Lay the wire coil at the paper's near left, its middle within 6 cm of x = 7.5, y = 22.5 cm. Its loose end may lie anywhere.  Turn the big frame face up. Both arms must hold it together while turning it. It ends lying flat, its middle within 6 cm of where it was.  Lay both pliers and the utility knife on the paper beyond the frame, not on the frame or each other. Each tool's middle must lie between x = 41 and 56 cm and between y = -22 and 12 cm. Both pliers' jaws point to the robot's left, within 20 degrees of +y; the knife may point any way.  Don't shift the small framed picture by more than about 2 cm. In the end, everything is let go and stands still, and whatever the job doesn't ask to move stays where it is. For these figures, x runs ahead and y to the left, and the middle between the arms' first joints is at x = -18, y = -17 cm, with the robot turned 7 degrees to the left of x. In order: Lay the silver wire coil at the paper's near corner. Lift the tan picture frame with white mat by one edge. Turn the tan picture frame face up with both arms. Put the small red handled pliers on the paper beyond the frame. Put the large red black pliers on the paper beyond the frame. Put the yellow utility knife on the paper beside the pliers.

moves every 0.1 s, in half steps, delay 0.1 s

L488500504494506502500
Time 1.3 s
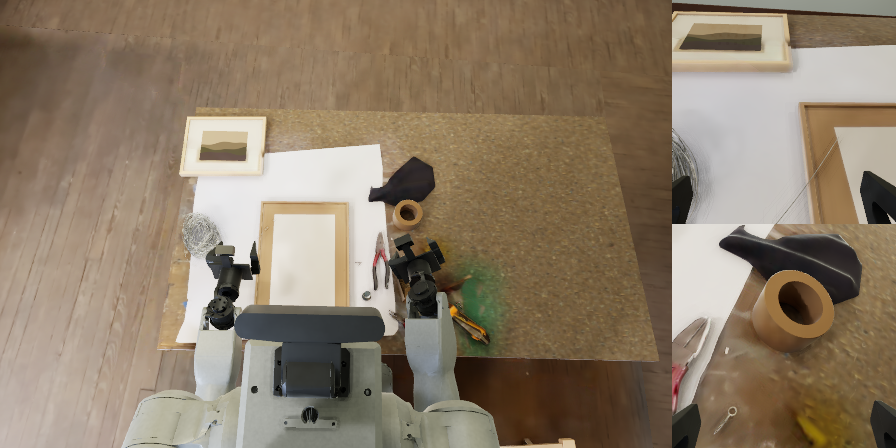C569 R556791346500561579588462529089e557785198 L435790350505534594600498495089e434780191

R493500498 L476500505486512505500
R493500498 L457496512481518511500
R494498499 L449492518479522513500
L448492521477524512500
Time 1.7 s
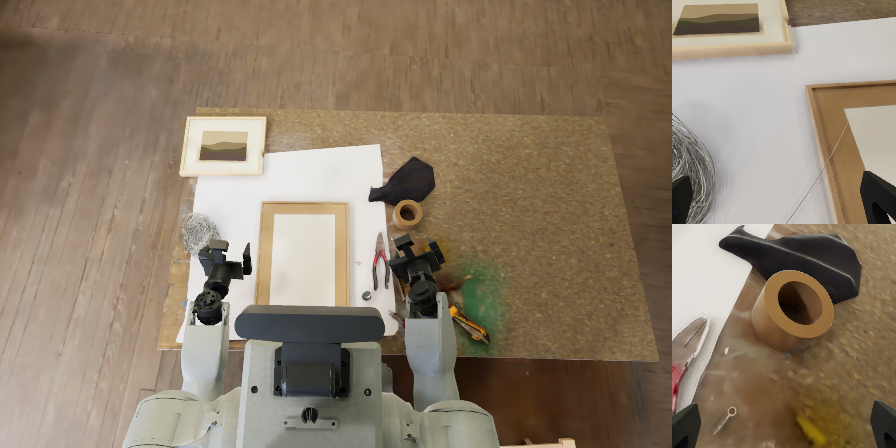C569 R556791346501561579588462529089e557785198 L430791350512545588599501486089e424781195

L445492520477524512500
L447496519477524512500
L443498517475524513500e360468563
L439498518473524514495e352454569
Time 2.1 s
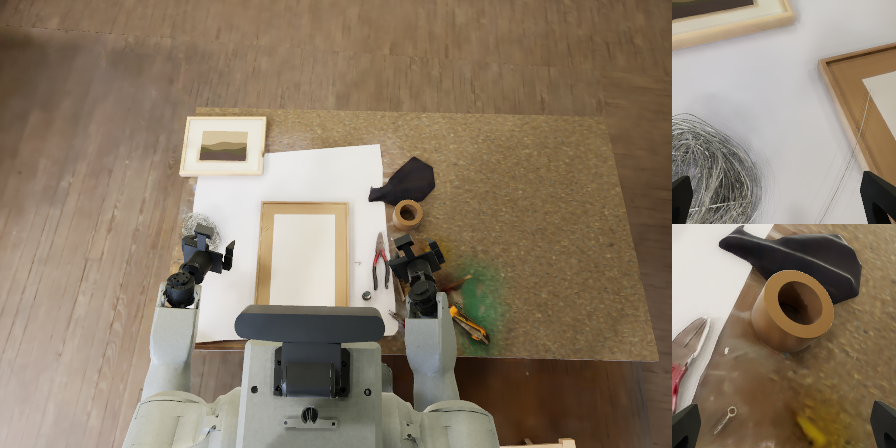C569 R556791346501561579588462529089e557785198 L420790354521560577595505471089e403780205

L436498517471528514495e342438576
L428496520467530516500e322410585
L419494522464532519500e289368597
L415494523463534520500e277334608
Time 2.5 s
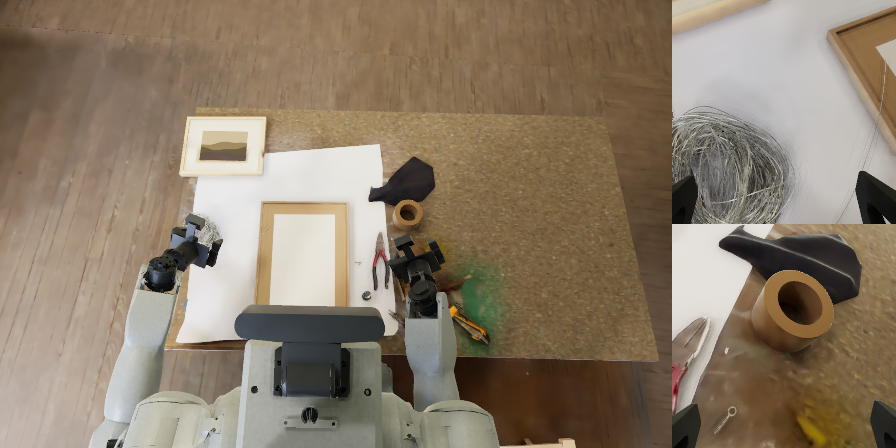C569 R556791346501561579588462529089e557785198 L413790356525570567591506459084e383772214

L411496521458536521500e280314616
L413496519460532520500e304318611
L408492520461532521500e313310614
L407490518463530520500e329308612
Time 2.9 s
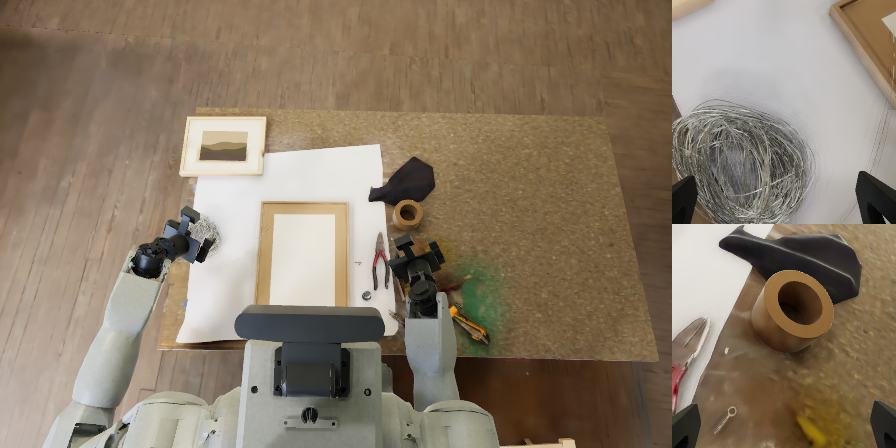C569 R556791346501561579588462529089e557785198 L408791357529577556586505449084e366761222

L410490519464528519500e349310608
L413488517467524519500e366318601
L419486515472520516500e386330591
L426486514476518515500e404342582
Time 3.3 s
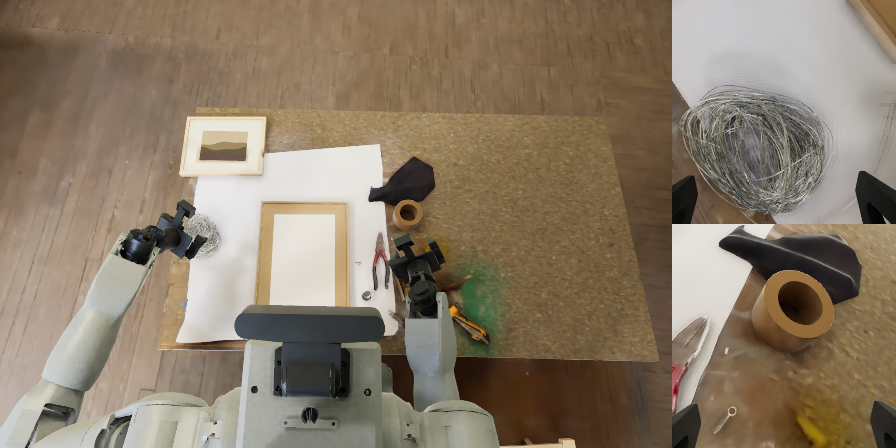C569 R556791346500561579588462529089e557785198 L403791359530584545580503441084e352747232

L431486514478516514500e420356573
L439486512481514511500e437372566
L448486513485510511500e453392554
L459484512493506508500e469428535
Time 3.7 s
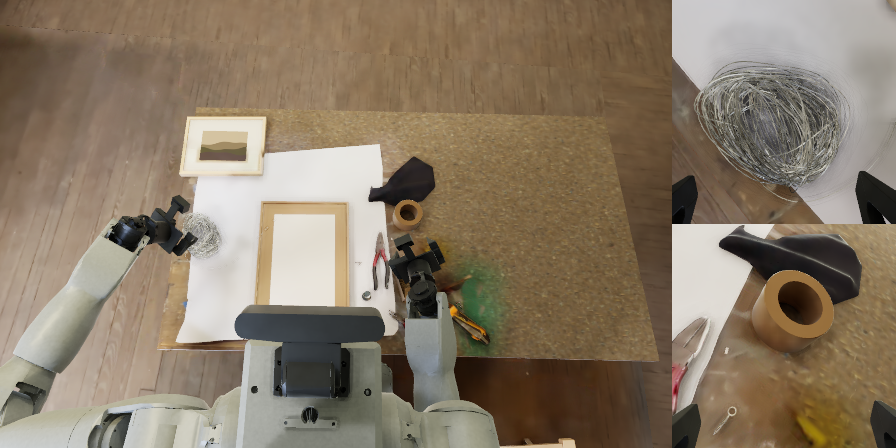C569 R556791346500561579588462529089e557785198 L396792359528590533575500434084e342731240

L477484512e486464515
L493490508
L506506495
L505504496
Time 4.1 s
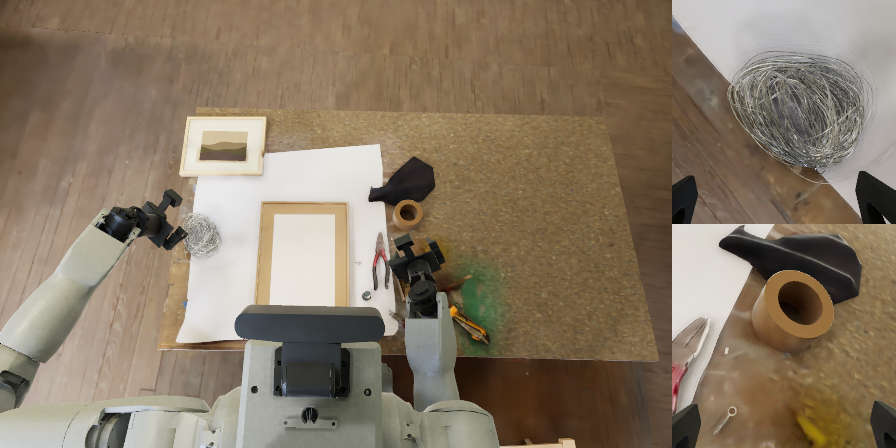C569 R556791346500561579588462529089e557785198 L391788362525591532574503433084e339722244

L505504496
L503504498
L503504498
L503502498
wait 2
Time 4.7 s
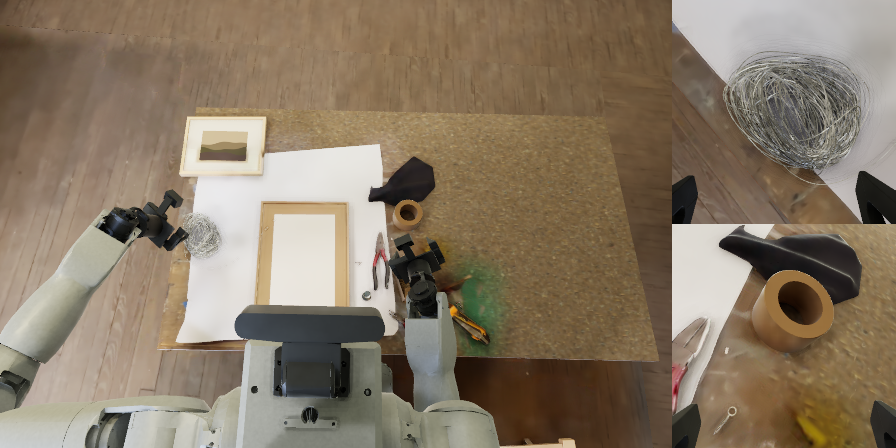C569 R556791346500561579588462529089e557785198 L392789361526591532574502433084e339723245

hold
L501522514500500500494
L503540528500500500494
L503552545500500500495
L506546555e525542541
L501534556506498501500e521530539
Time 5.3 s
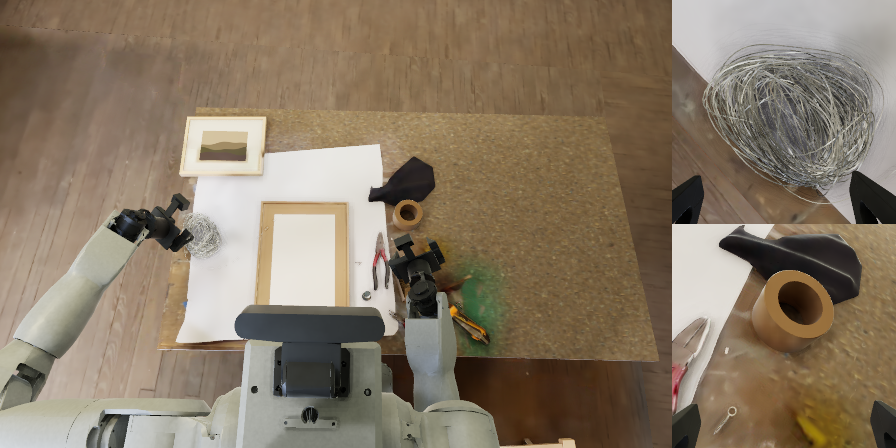C569 R556791346500561579588462529089e557785198 L394800363527592528574499432077e342730248

L499540550506498501500
L497548544
L504548529
L509548516
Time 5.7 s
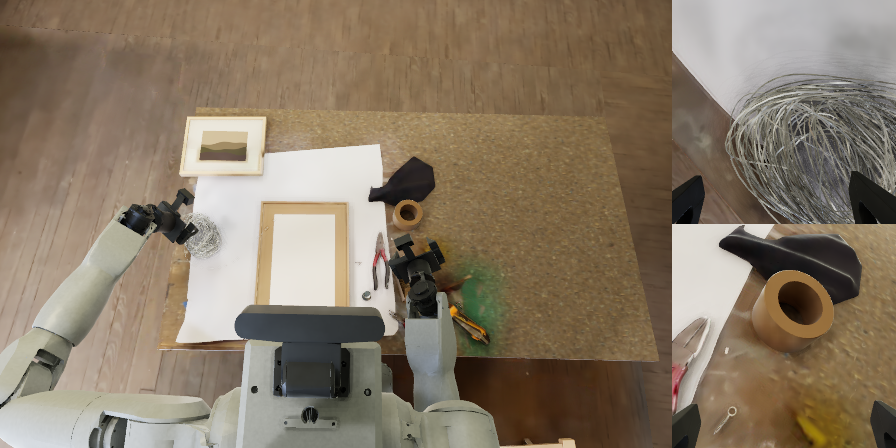C569 R556791346500561579588462529089e557785198 L393809371527591530574501433077e347736253

L507540512
L502536513e509510516
L500518510501500502460e502500513
L495498511501500502460
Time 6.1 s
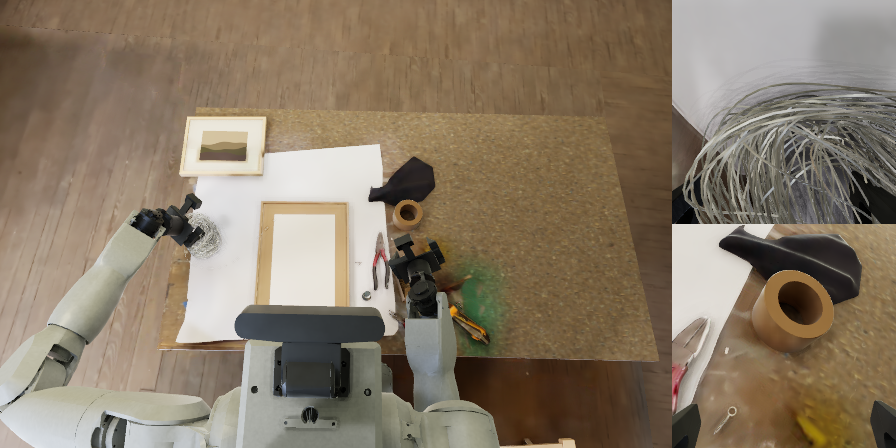C569 R556791346500561579588462529089e557785198 L395819372527591530574500432070e350741255

L496494505500500500460
L494498505501498502460
L494500502501498502469
L496498501500500500471
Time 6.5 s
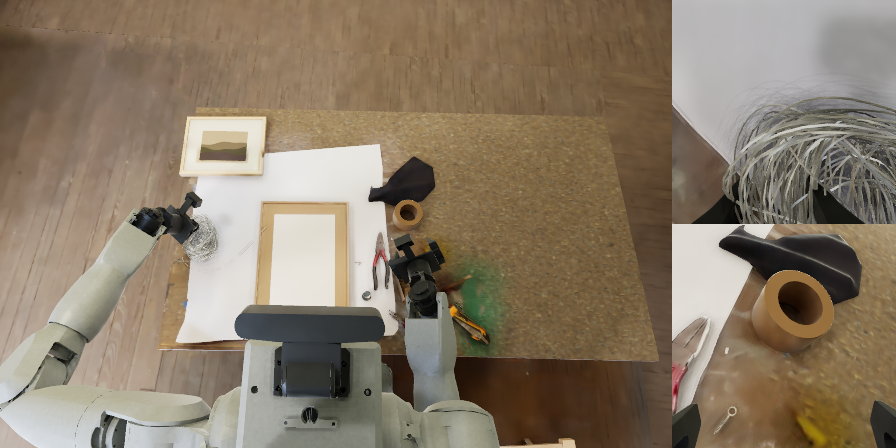C569 R556791346500561579588462529089e557785198 L395818373527591531574501432030e350741256

L497498502500500500471
L497498502501500502471
L497472500
L500444500
L500428503
L496432505
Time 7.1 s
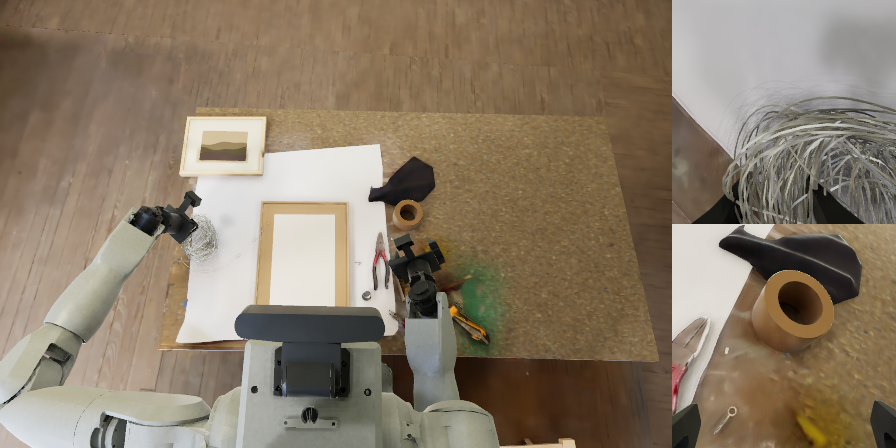C569 R556791346500561579588462529089e557785198 L395813373527591530574501433030e348739256

L497460502
L500486500e491482504
L503496500e496490505
L504494502
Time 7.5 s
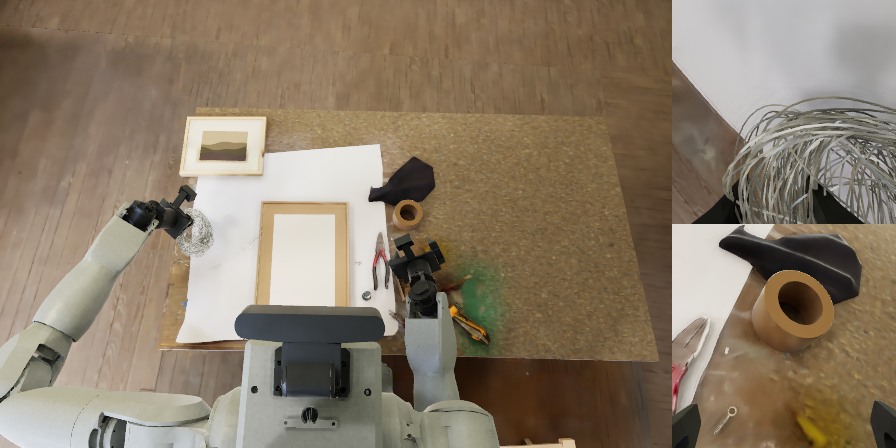C569 R556791346500561579588462529089e557785198 L395807373526592530574501433030e346735256

L500490507
L499492506
L501494502
L501498502
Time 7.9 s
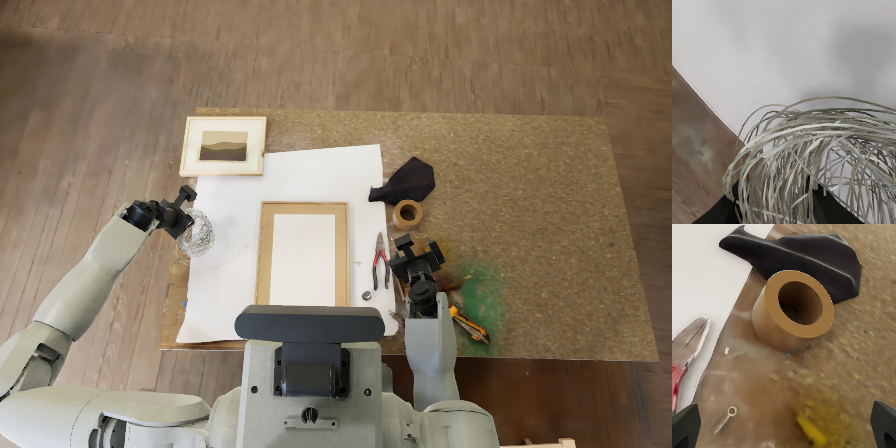C569 R556791346500561579588462529089e557785198 L395807373527591530574501433030e346734256

hold
hold
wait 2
R482502513496492498500 L483490497499490498490
R464504529489486495500 L468480496500480500490
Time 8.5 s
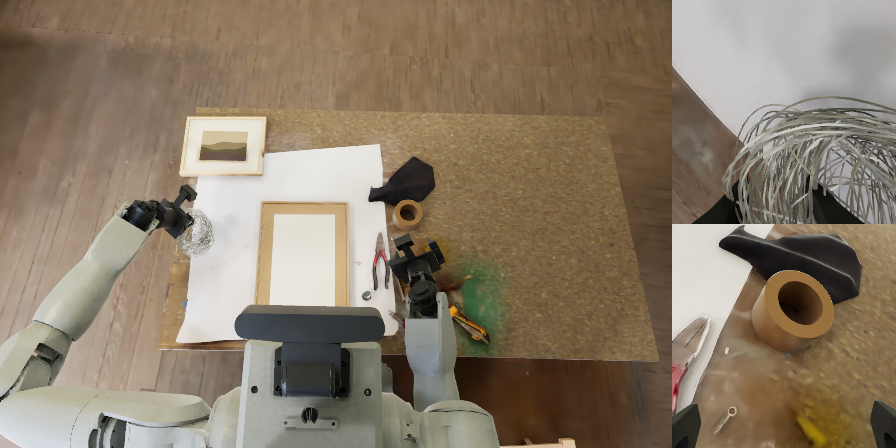C569 R555791346500562579588463530089e558785200 L395806374527591531574501433030e346734256

R453498547487480492492 L452472493498474501490
R457490556489478488492e530518595 L448478483496472501490e478466477
R468490548491482491500e504514576 L461488481496478498490e480464483
R460494547491484494495 L460486465497478502490
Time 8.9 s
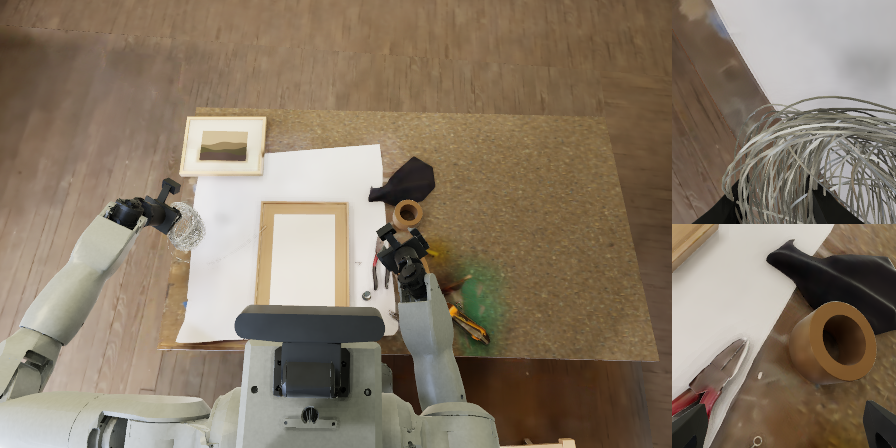C569 R546792354492569572580462546081e565787213 L386799374522591536585501448030e343730252

R445500547485478493495 L454484454498472501490
R463500537490482493500e486510569 L468494449496478501490e470438465
R486486545495490494494 L484518427494486499490e464416467
R468494534489484495494 L496524416496494501490e464402472
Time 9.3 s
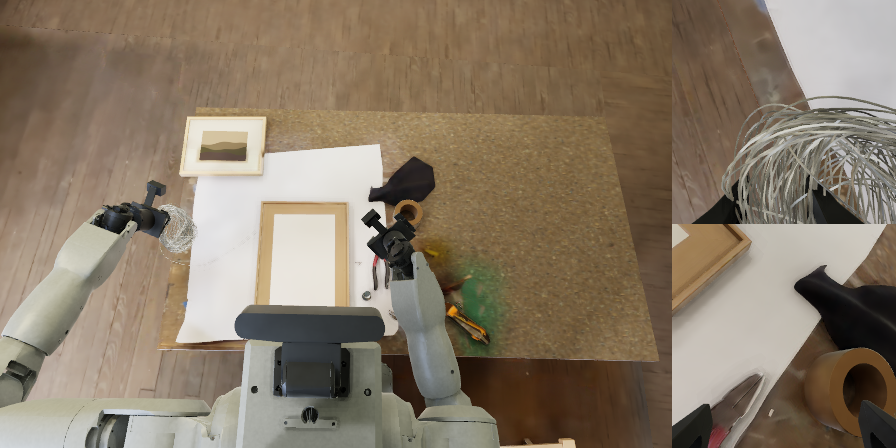C569 R537793361487576564572463558075e565789227 L380796369516590539592501460030e339723247

R456502532486480495500e500500572 L505528415e469398481
R477490544491482491494e494498574 L514532408e471386494
R475492540490482493494 L517538401e474374509
R467494536490482493500 L516538399e481366524
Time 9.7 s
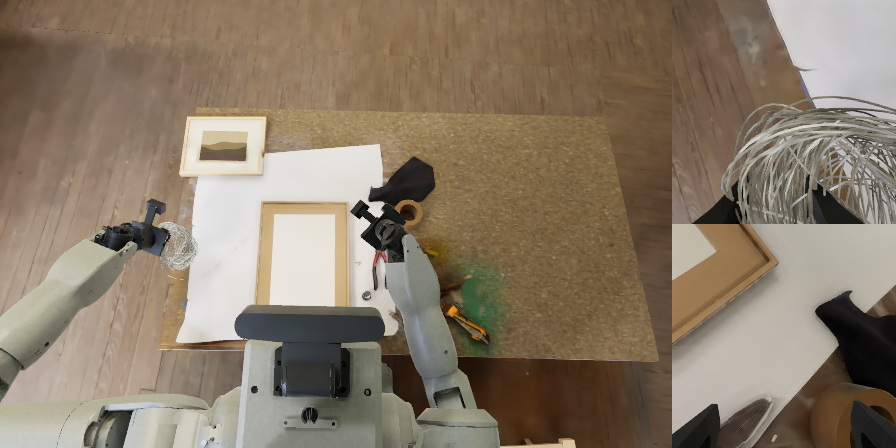C569 R530794366482582554562468571067e565788240 L381800357516591539593500462030e334707244

R467494536490482493495e482494567 L512528405e488368534
R481496539489482491495e467496564 L510516416e494380536
R471496538491484494500 L512532402e499398536
R454494531488480497494 L519546384494500502490e501420529
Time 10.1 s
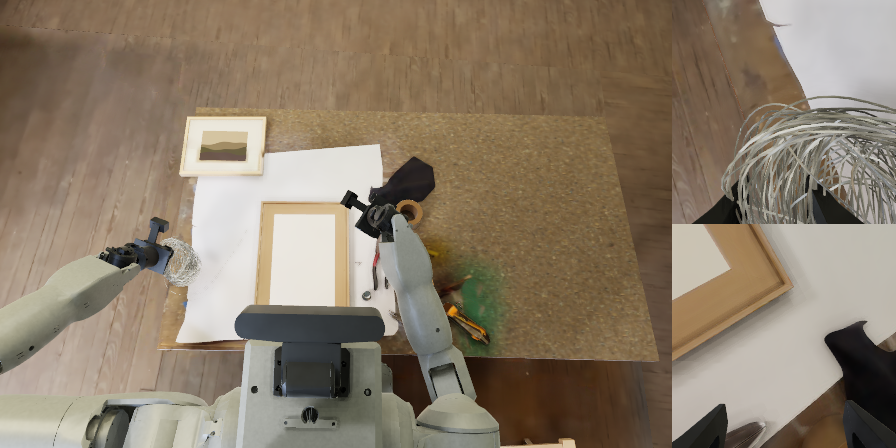C569 R524794372480588543551472581060e564787253 L384803346515590542593502462029e332690247

R465496533488480494494 L520542391491502501490
R477492539490482493500e473484564 L517528421
R469492542487478492494e467480574 L511526447
R450494547484474495494 L509534451
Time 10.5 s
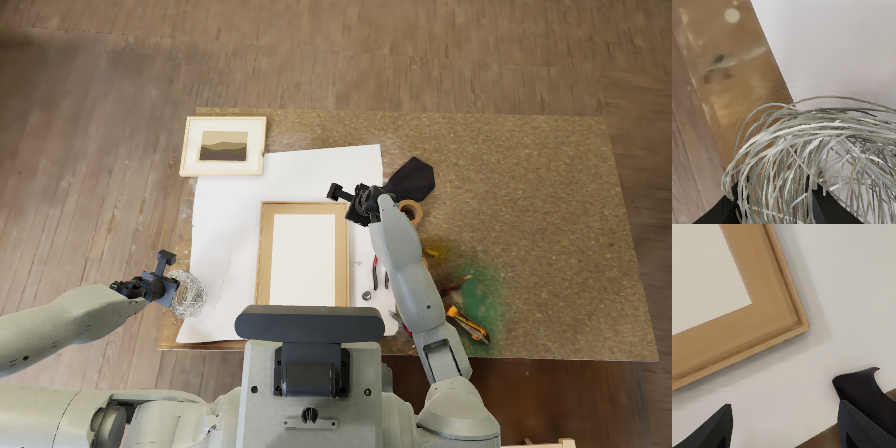C569 R517794378478593531537479591053e562783267 L387811326515591538592500462029e332681250

R439496545481470491492 L507538458
R450488554484472492495 L509540461
R455488553484474492492 L507526480499498498522
R452490550484474492494e489442597 L502510493500498500522
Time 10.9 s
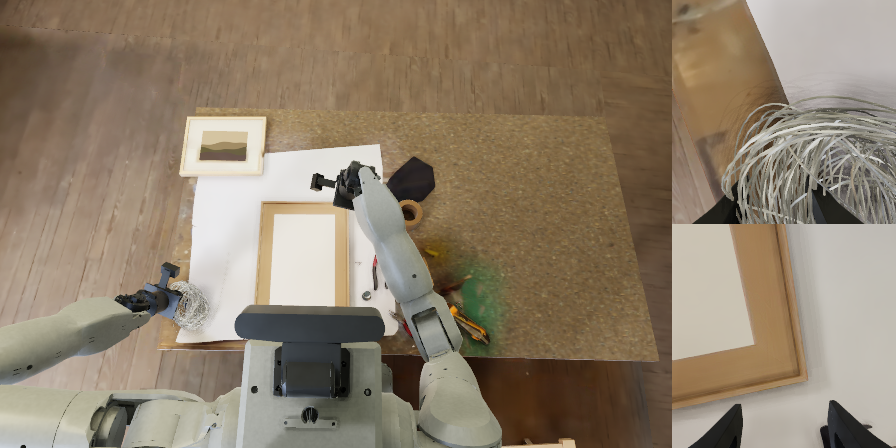C569 R506796386479597513516491598043e557777283 L388817320515591538592500462030e332683249

R460490540487478492494e501444583 L496484491500500500519
R475492533490482493500e506448570 L491462481
R492490526496492498500 L488452477
R506492515 L488452487
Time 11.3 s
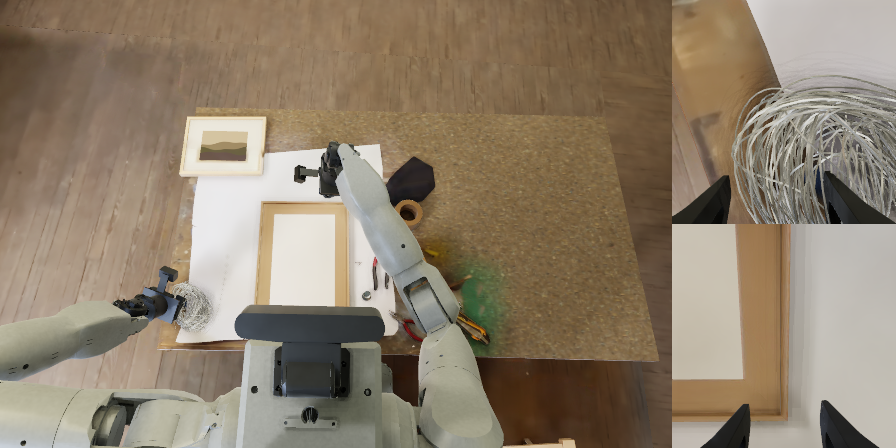C569 R497795391482598500501500600036e555768297 L388814316515591538593500463049e333677251

R508500504e531486512 L492460493
R504504499e538484514 L494470492
R512500503 L496480491
R510492510 L499484491
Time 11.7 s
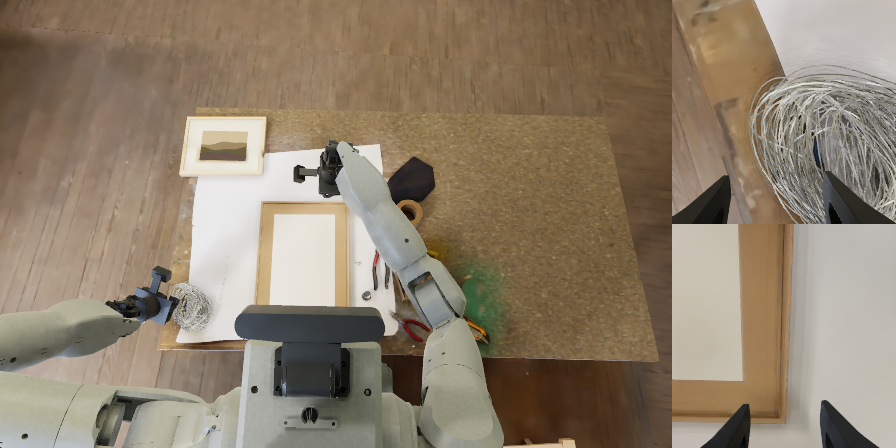C569 R497795391482598499500501600036e559765300 L386807315515591538592501462049e335665256

L498484494
R494504495e536480516 L499484491
R496504495e541476519 L497486492
R514496505 L497486492
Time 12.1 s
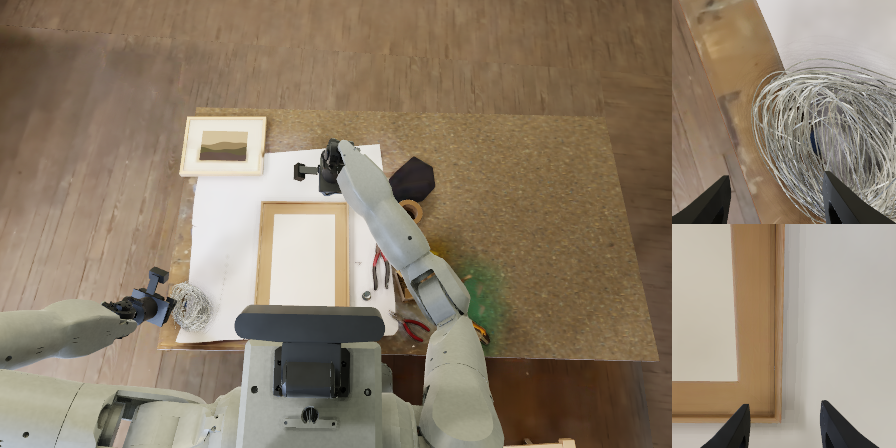C569 R496795391481598500500500600036e561764301 L386804313515591538592501462049e336661257

R511492512 L498488494
R495502496 L499494496
R491508491e518488507
R494508492e515490507
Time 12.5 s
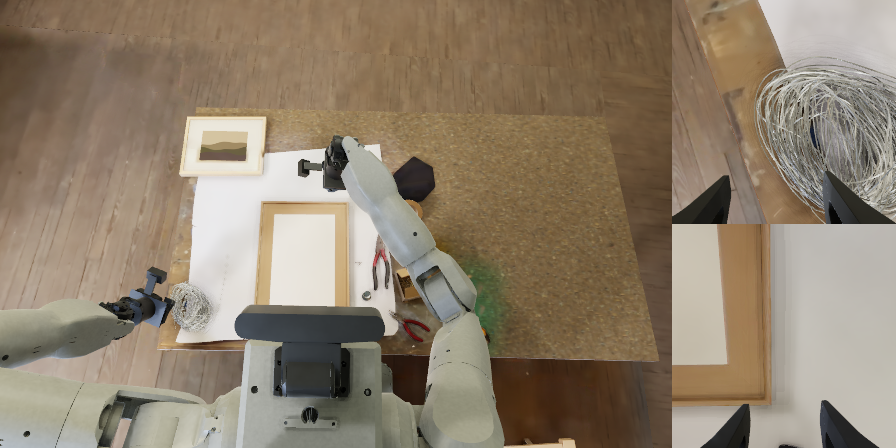C569 R498794393482598501501499600036e564762302 L385802313515591538592501462049e337658258

R504502499 L500502497
R508494507
R502498503
R496500498
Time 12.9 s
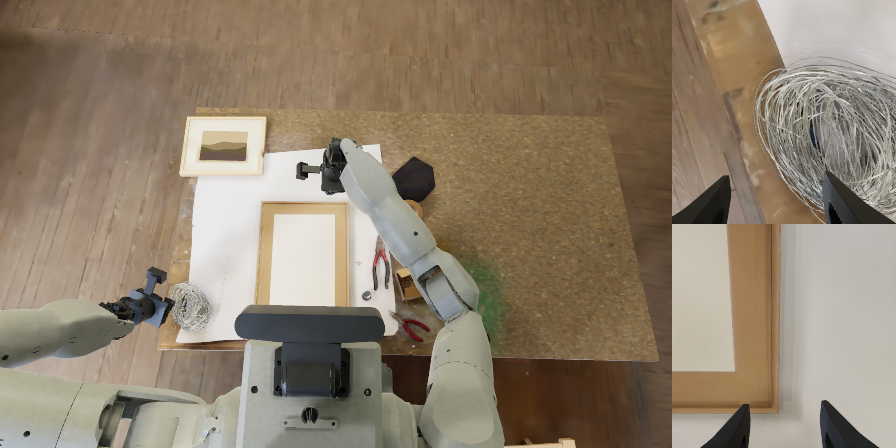C569 R498794393482598501501499600036e565761303 L385802313515591538592501462049e337658258

R496500498
hold
hold
hold
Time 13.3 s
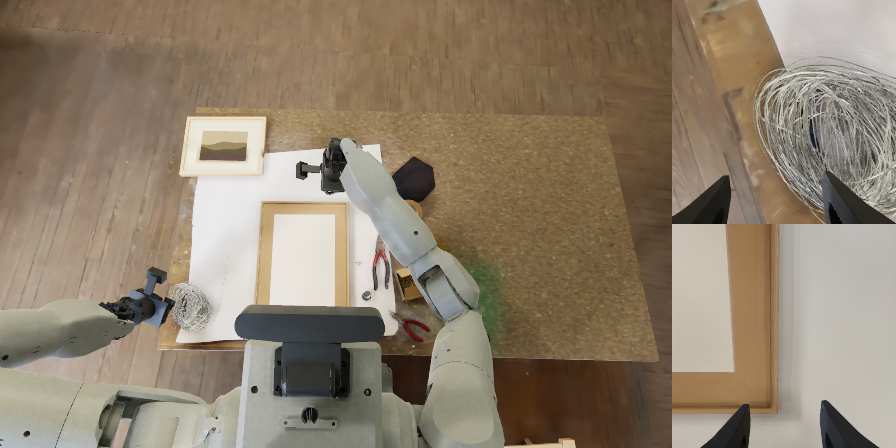C569 R498794393482598501501499600036e565761303 L385802313515591538592501462049e337658258

hold
R486526498 L513498511499502491500
R474552494 L525494524494506482500
R466568490499502498500 L526492536492508479500
R454578481e470516490 L525492541495508479500
R453572483e471512491 L526496536495508479500
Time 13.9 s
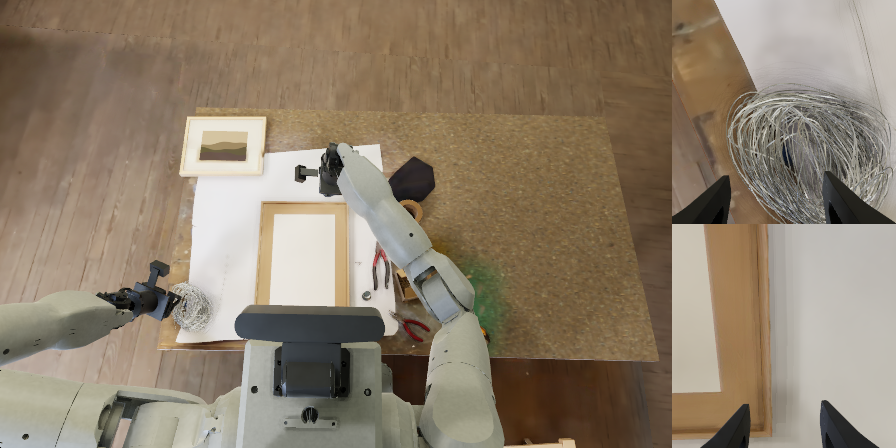C569 R495803393483598502503498600036e563763302 L391801317529590533590487458049e337659258

R471554491 L530496535492508476500
R484536499 L530496535492508476500
R488530497 L524498529493506480500
R489516495 L511504512495502489500
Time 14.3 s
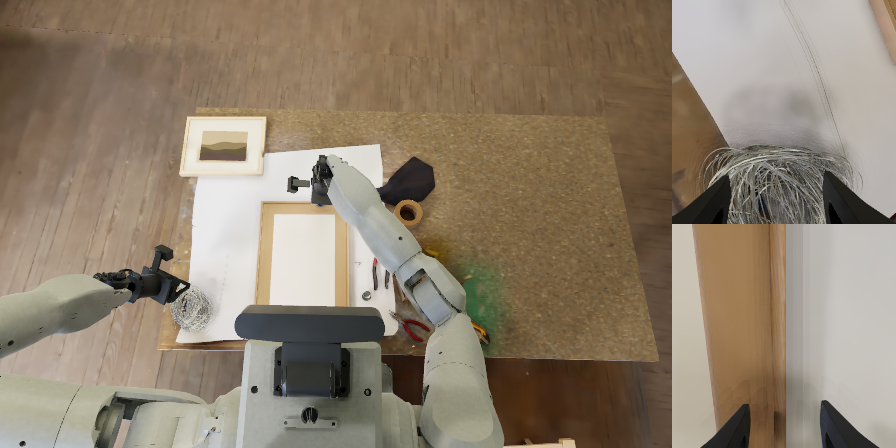C569 R491814392483599501503499600036e559765300 L398798325545585526583470453049e335665256

R492510496 L509506509496502491505
R495512496 L513502511496504491505
R493510498 L513500515497504490500
R495510496 L510502510497504492500
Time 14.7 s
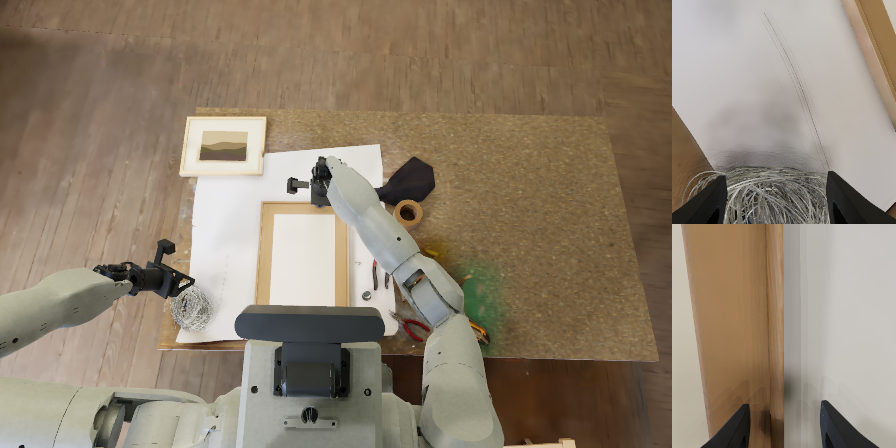C569 R490816392484599502503499600036e558765300 L401798328553582522579462452053e334671255

R493508498 L506504508495502494500
R493508498 L508504507497502492500
R493508498e504498502 L509502509498504494500
R495510496e504498502 L506504505498504494500
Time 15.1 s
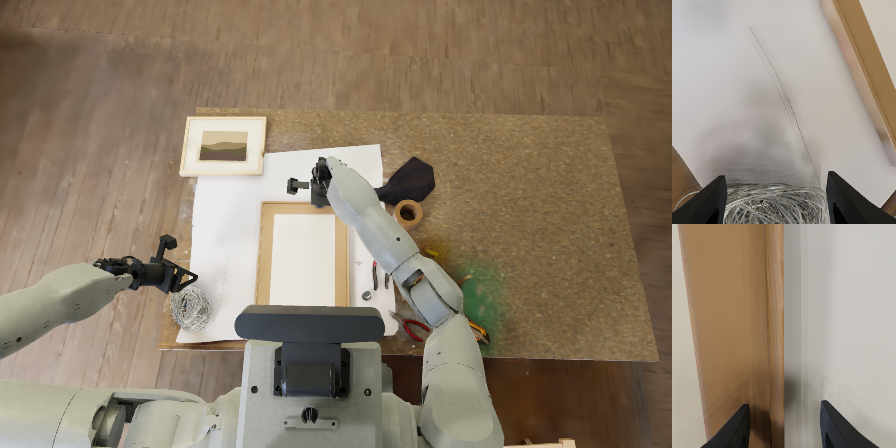C569 R490817392483599502503499600036e557765300 L403798330558579519576457451053e333676254

R498508497 L502504503
R499506496 L497506500
R498506497 L498504497
R498506497
